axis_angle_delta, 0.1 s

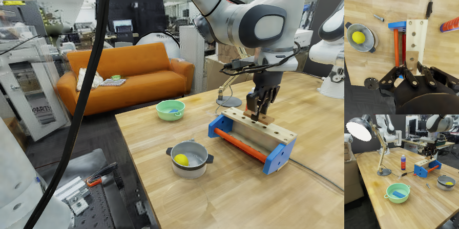R 655 -62 162, 2 0 -100, 100 2 2, 40. Camera 160 -330 457, 45 75 -49, 84 -54 -5

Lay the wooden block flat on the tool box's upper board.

position: 1.0 -0.1 -2.0; rotation: -0.06 0.99 0.11 1.2; gripper: 0.0
